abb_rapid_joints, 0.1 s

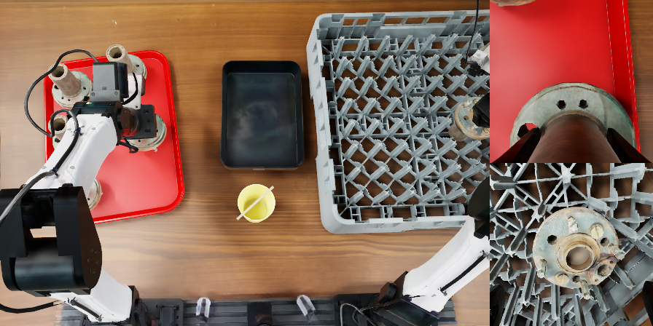R joints -30 121 120 -81 0 -72, 376 -464 186, 11 -4 -99, 65 -75 10, 95. L joints 2 104 66 -31 3 -1, 401 244 76, 37 -6 -93, 1 -100 6, 46. Camera 42 30 909, 30 -1 -95, -3 -100 0
T_ROB_R: MoveAbsJ [-30.4,121.1,119.7,-81.4,0.0,-71.7], vmax, fine, tool0;
T_ROB_R: g_MoveTo 94.9;
T_ROB_L: MoveAbsJ [2.4,103.5,65.6,-30.9,3.3,-1.1], vmax, fine, tool0;
T_ROB_L: g_MoveTo 45.7;

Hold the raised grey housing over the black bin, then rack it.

T_ROB_R: MoveAbsJ [-30.1,121.4,121.1,-80.7,-0.5,-71.0], vmax, fine, tool0;
T_ROB_R: g_MoveTo 95.0;
T_ROB_L: MoveAbsJ [2.3,100.9,67.4,-30.2,4.3,-1.9], vmax, fine, tool0;
T_ROB_L: g_MoveTo 0.0;
